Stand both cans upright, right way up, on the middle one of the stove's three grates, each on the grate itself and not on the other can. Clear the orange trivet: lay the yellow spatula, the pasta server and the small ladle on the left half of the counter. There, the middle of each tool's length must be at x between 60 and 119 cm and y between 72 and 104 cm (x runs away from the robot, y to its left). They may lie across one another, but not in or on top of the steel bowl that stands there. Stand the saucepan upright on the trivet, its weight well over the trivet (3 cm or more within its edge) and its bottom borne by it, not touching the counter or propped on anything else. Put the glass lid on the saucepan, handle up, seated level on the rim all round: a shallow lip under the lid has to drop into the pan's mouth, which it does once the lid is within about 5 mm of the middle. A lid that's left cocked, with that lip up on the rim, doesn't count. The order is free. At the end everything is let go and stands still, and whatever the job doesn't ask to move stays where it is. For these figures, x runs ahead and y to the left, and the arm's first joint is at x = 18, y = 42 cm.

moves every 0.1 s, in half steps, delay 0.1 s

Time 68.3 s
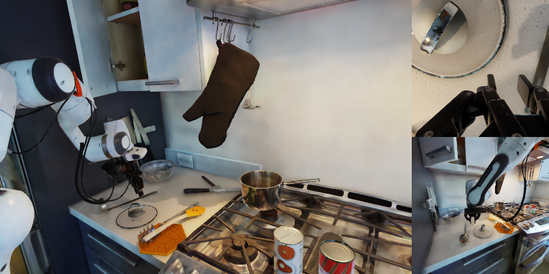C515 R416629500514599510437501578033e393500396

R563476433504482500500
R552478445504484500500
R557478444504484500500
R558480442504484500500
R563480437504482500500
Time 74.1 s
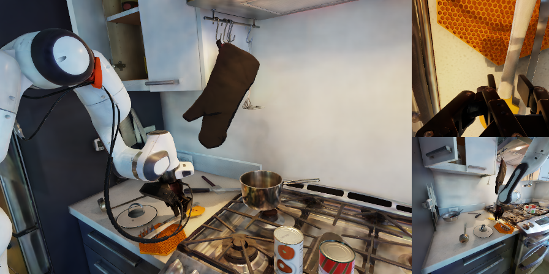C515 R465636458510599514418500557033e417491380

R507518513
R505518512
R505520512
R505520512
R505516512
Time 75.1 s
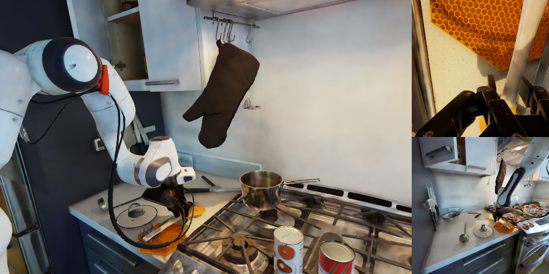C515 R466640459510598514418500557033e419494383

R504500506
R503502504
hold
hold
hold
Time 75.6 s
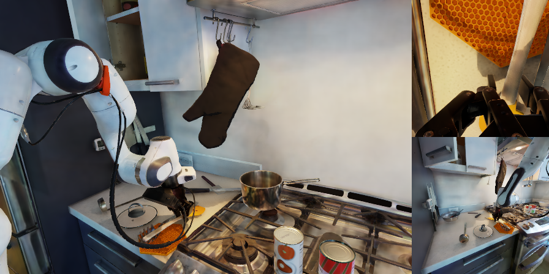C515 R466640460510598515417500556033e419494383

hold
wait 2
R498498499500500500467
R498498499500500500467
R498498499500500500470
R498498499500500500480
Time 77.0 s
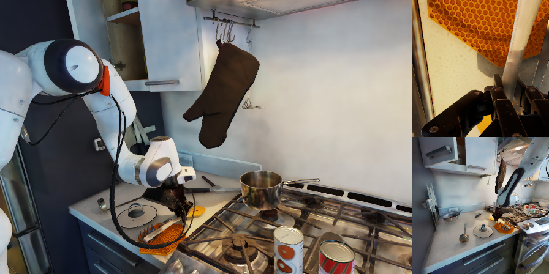C515 R466640460510598515417500556019e419494383

R502474496
R502450496
R496410509499504502490
R487378521
R470370552500510500490
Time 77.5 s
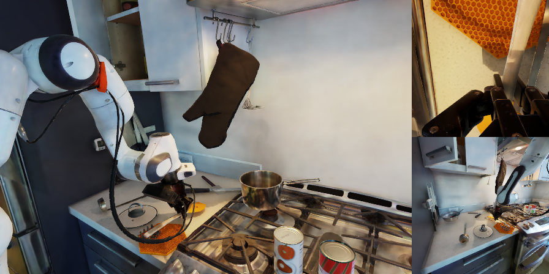C515 R466633463511598515417500556019e416491381

R453376577500514500490
R446408585501514498490
R451440585499514497490
R461464579499514497490
R482482554496512498490
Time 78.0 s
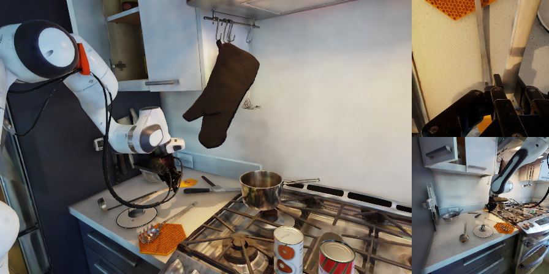C515 R456614479512598517421499561019e409487378

R487500558496512498490
R487512565497514496490
R480520580497514496490
R483522565497512496490
R482526572497512496490
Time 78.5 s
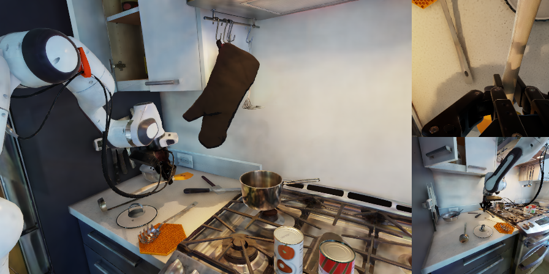C515 R450613491513598517424499565019e407490384

R483530574497512496490
R481532582498514495490
R487528567497512496490
R485530571497512496490
R485532575498512495490
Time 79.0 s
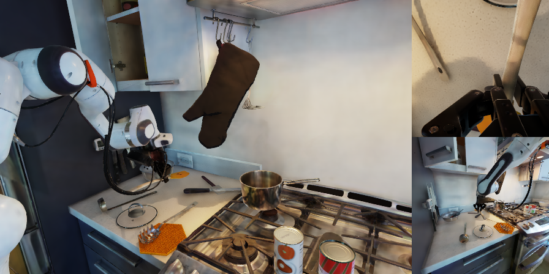C515 R444616502515597517428499569019e405497391

R482532585498514495490
R487528570498512495490
R487534572498512495490
R487540574500512496490
R486544582500514496490
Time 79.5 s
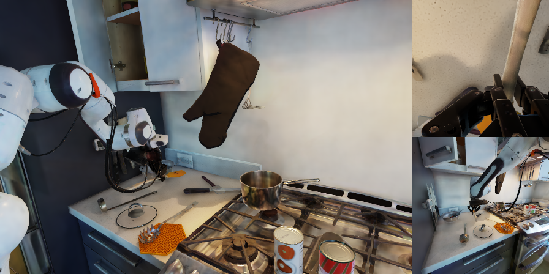C515 R439620515517597518431499573019e403506399

R491538567498512495490
R497556555498510495490
R503566539497508496490
R507574530497508496490
R511570523497508496490
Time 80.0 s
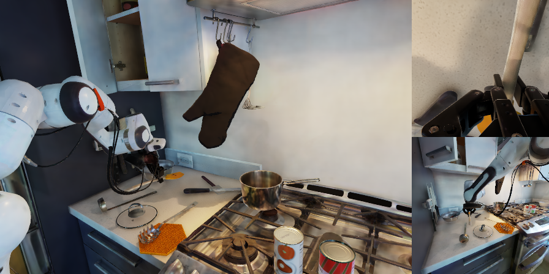C515 R434629525518597517434499575018e401517406

R513560518499506497490
R513548513499506497490
R513538509499506497490
R513532509
R513530506
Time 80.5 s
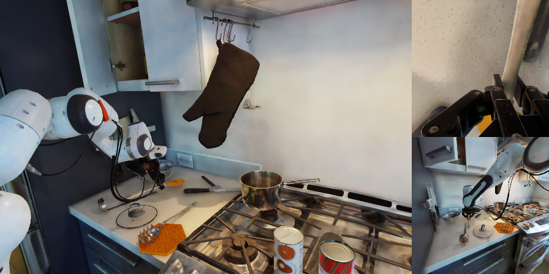C515 R434636526518597516435500576018e401524409

R513524504
R512524504
R512522504
R512522504
R512522504
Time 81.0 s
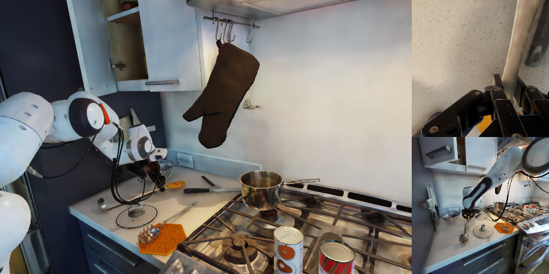C515 R434639526519597516435500576018e401527410

R512520504
R511516505
R513514506
R513512506
R512510504
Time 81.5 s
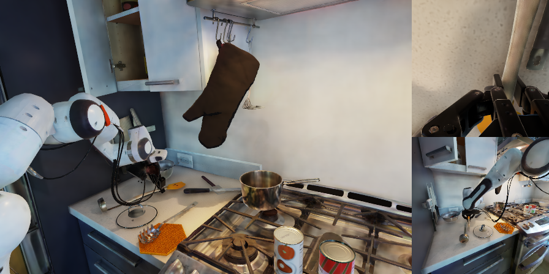C515 R434641526519597515435500576019e401528411

R512510504
R512510504
R509508504
R505504503
R503502504
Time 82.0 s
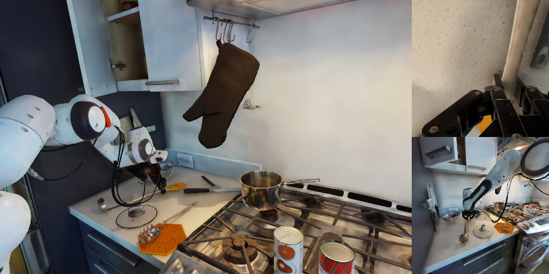C515 R435642527520597515437501577019e401529411

hold
hold
hold
hold
hold
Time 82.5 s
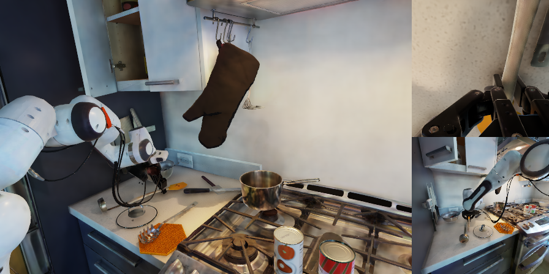C515 R436642527520597516437501577019e402529411

hold
R496500498500498500514
R496500498500498500510
R497500496500498500510
R497500496
R500500496
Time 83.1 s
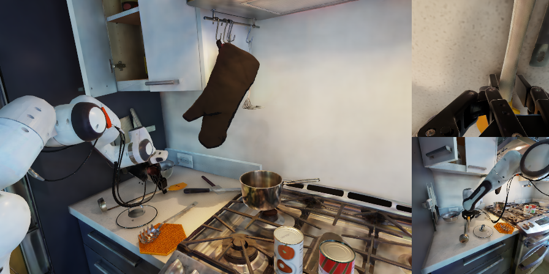C515 R436642528520597516436501577028e402529411

R500500496
R500500496
R500500496
R498500495
R498500495
R500500496
R495476493
R489452490
R487420471499498502507
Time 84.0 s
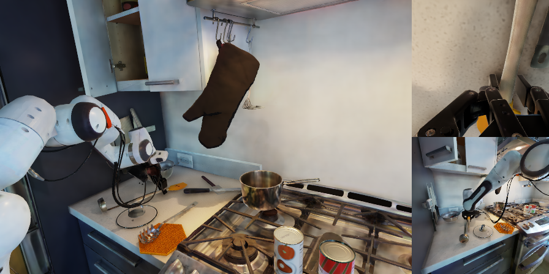C515 R436641527520597517436500577028e402527410

R485394450499498502507
R495410421496494503505
R505436397495490502500
R512466383495488502500
R517486377495488502500
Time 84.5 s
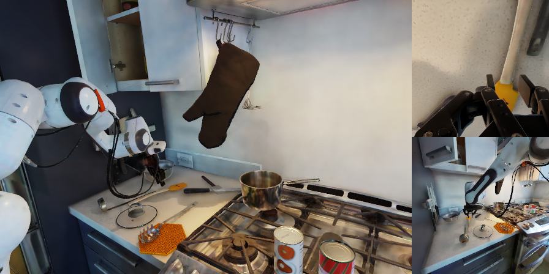C515 R436628520519597517434500575035e401515405

R522492377496488504500
R521490378496488504500
R513486411496492503500
R513482415498492504500
R512482414498490504500
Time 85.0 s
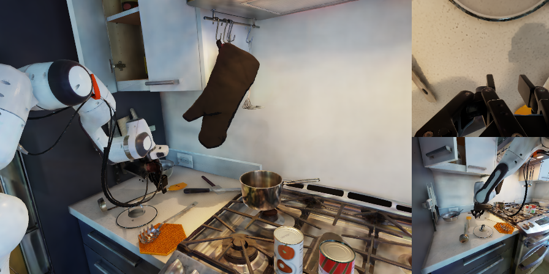C515 R440629501517597516429501570035e404502396

R519484404498488504500
R515484425499492502500
R519484422499492502500
R519482418499492502500
R522484408498490504500
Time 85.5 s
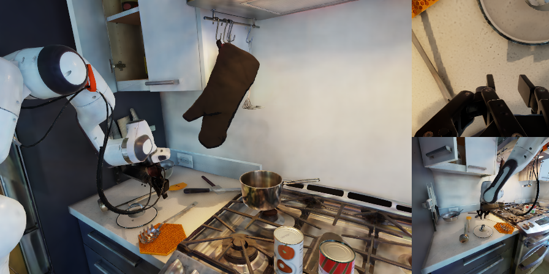C515 R443628487515598515424501565035e406494389

R520484429499492502500
R522482426499492502500
R522482421499492502500
R524484411498490504500
R521484432501494503500
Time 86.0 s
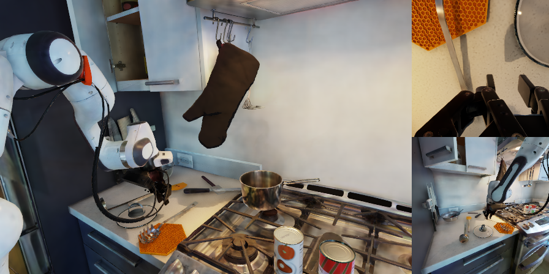C515 R446628474513598515421502561035e408490382

R519482436501496503500
R516482441501496503500
R514484445501496503500
R515484452501496503500
R515484461
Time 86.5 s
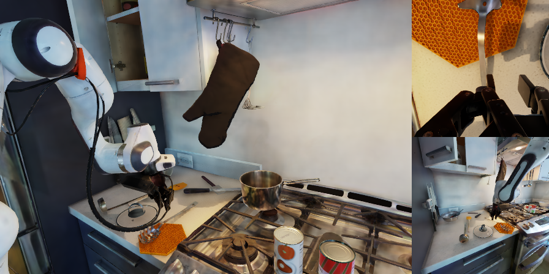C515 R450628461512598514417502556035e410485376

R513486469
R513486475503500504500
R511486479
R512486481
R513486484501500503500
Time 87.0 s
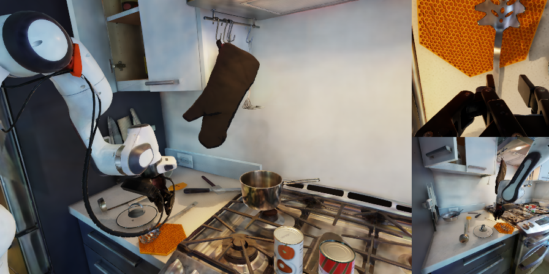C515 R451627455511598514416501554035e410483372

R513486484
R512488490
R510488494
R507488499
R508488502
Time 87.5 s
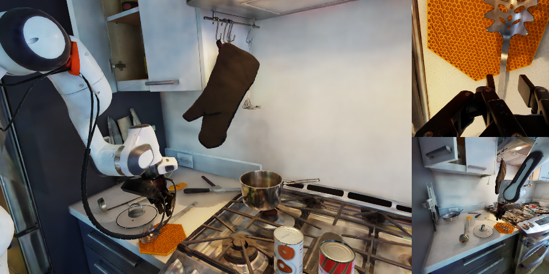C515 R452627452510599513415502553035e410483371

R507488504
R509488504
R507488504
R505492503
R504496502
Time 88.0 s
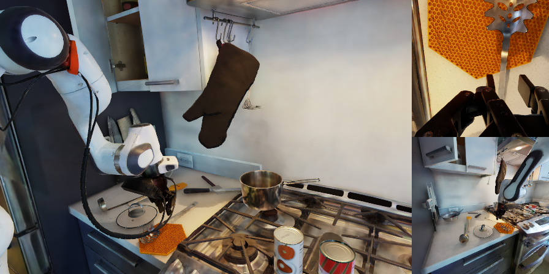C515 R452626453510598515416500554035e410482370

hold
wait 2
R496518500500498500500
R493536501500494500500
R495536502
R497544505
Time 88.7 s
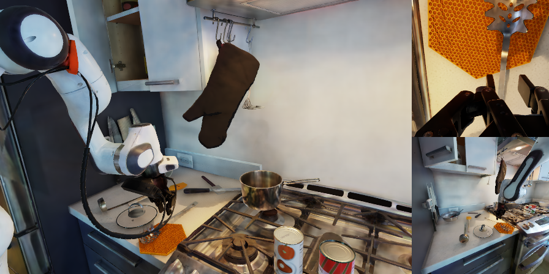C515 R452627452509599514415500553035e410483371

R504546511
R505546512
R506542514
R508536515
R511534519
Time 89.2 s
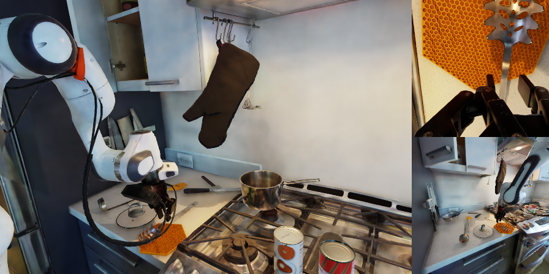C515 R451633452509599514415500553035e412485374

R513532520
R513532520
R513532520
R513526520
R512522517
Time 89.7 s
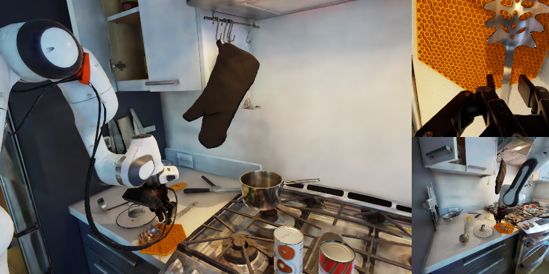C515 R451636452508599514415500553035e413487376

R512516517
R510514516
R511512514
R511514514
R510514512
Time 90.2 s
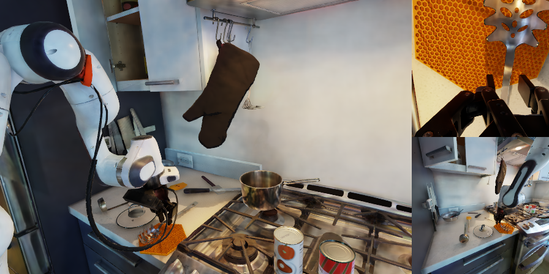C515 R451637453509599514415500553035e413487377

R507512508
R504506504
hold
hold
R498496499
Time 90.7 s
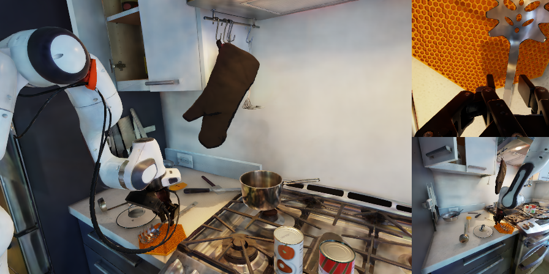C515 R453639455509598515415500552035e415489379

R498496499
R496496498
R496496498
R496496498
R496496498
R499496497
R499496497
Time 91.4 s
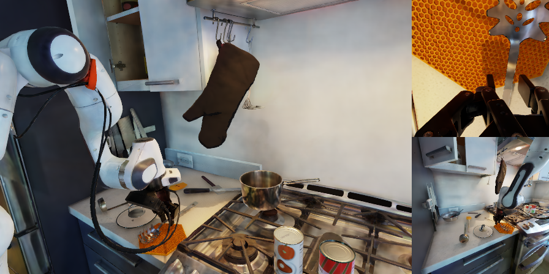C515 R453639455509598515414500552035e414489379

R499496497
R499496497
R497496496
R497498496
R497498496
R497500496
R497500496
R498500495497500501465
R498500495497500501465
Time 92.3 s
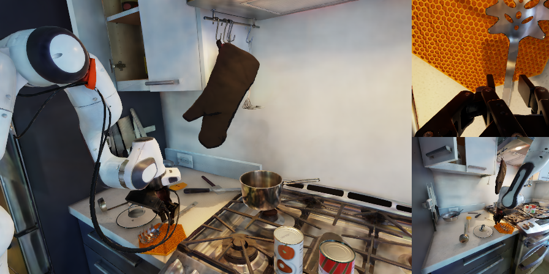C515 R453638455510598515415500552032e414489379

R497500496497500501468
R497500496497500501478
R499500497497500501488
R499500497499500502490
R499500497500500500490
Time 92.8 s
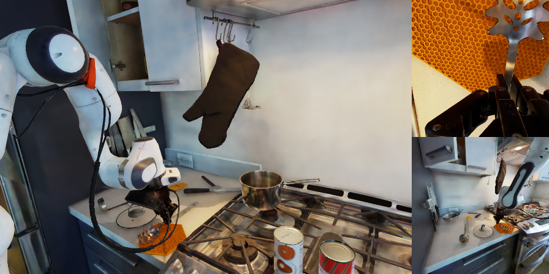C515 R452638455509598515415500552011e414489379

R501500498500500500490
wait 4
R500478500
R500454500
R498414504
R497382510
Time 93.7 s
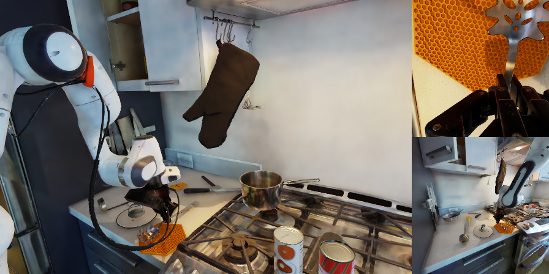C515 R453635454509599514415501552011e412486376

R486388533502506501490
R470408555502510501490
R461436572502512501490
R459468591502514501490
R462488602503516499490
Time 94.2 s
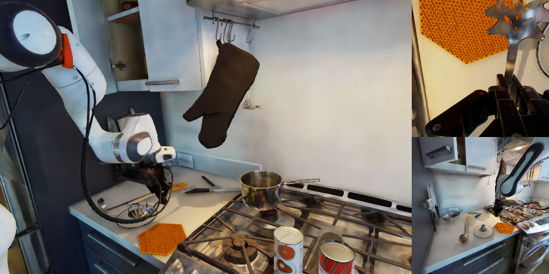C515 R448617461510599514418500557011e407481369

R468500609503516499490
R484510586501512498490
R487514589500512500490
R486516596500514500490
R481512609501514498490
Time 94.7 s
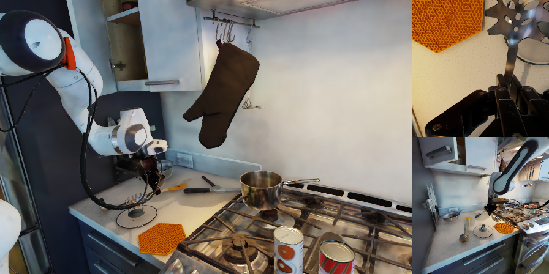C515 R441615474511598513423500564011e405483374

R486512591501510498490
R481514596501512498490
R479514599501514498490
R477514609501514498490
R483514592501510498490
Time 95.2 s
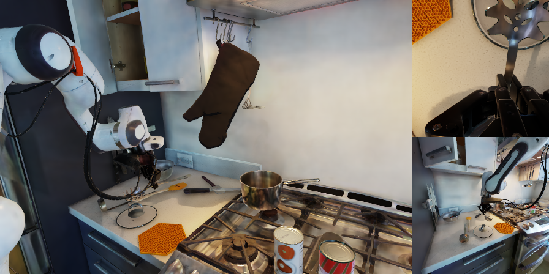C515 R437614486513598513428500570011e404487381

R479516595501510498490
R479516599501512498490
R474516610501516498490
R481516591501512498490
R472518591501512498490
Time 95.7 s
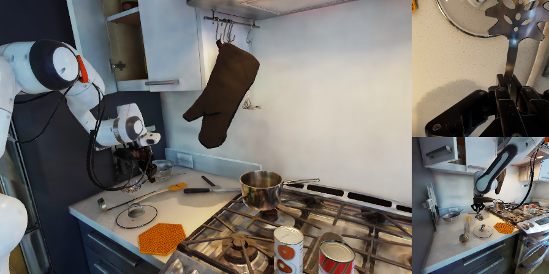C515 R431613500514598512435500576011e402494389

R465520592501514498490
R456518601501516498490
R439516599501516498490
R428518591501516498490
R420518583501518498490
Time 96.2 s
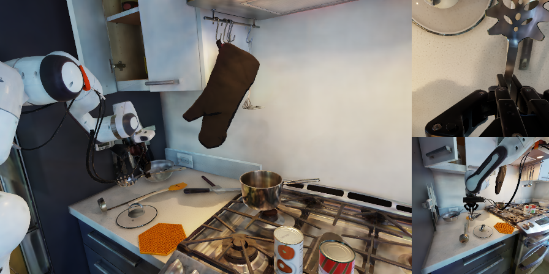C515 R421612512515598510443500582011e398501396

R416520570501518498490
R412520559501518498490
R410520551501516498490
R437520540501512498490
R446544536501510498490
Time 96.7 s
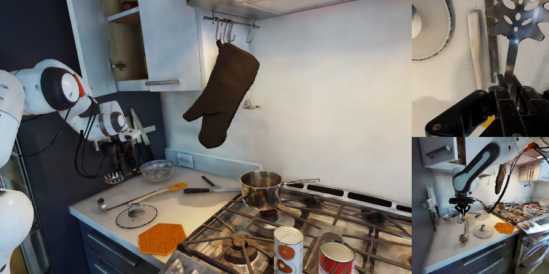C515 R406612519516598509451500587011e392506400

R453566532501510498490
R453582530501510498490
R465596529501506498490
R477598529
R489592530
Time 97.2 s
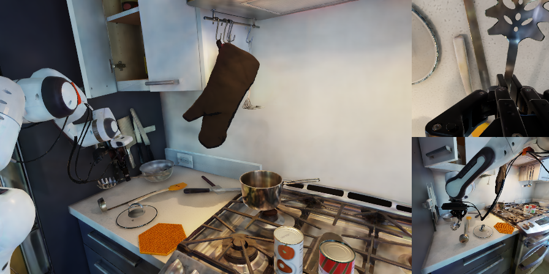C515 R397622519518598506457503590011e388512404

R497582532506500501490
R497570532506498501490
R496560531506498501490
R494552530506498501490
R494546530508498502490
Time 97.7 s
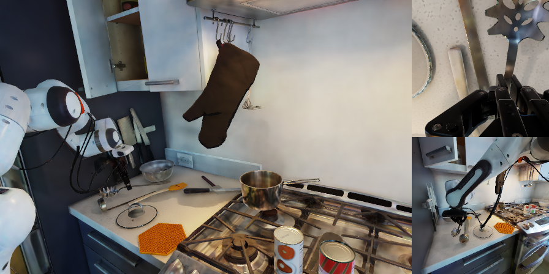C515 R397632520518598505458504590011e387518407

R494544530508498502490
R493538528508498502490
R493538528506498501490
R493536528506498501490
R493538528506498501490
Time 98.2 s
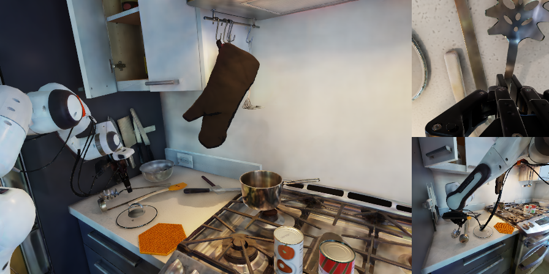C515 R397635520518598505457503590011e387520408

R494538526506498501490
R494534526506498501490
R494530526506498501490
R494528526508498502490
R494526526508498502490
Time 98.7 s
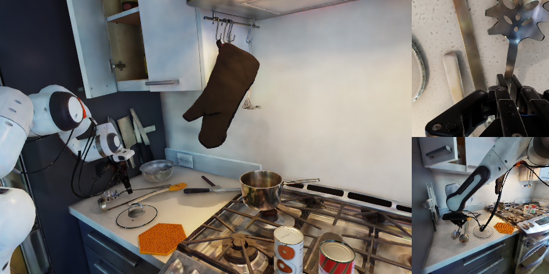C515 R397636520518598505457503590011e387521409

R495526524506500501490
R495524520
R496520513
R496512509
R497502505
